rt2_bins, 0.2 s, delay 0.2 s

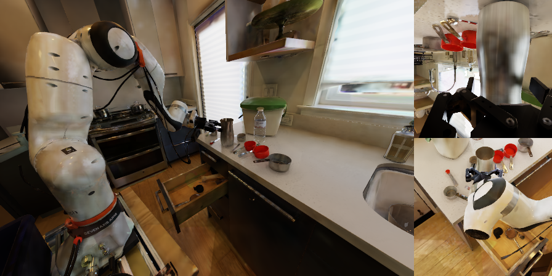R 640 -47 109, 49 -83 -26, 86 50 -1, 88. Camera 48 -487 379, 65 64 -40, 67 -73 -9

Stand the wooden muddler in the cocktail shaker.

0 116 141 125 149 141 139 1
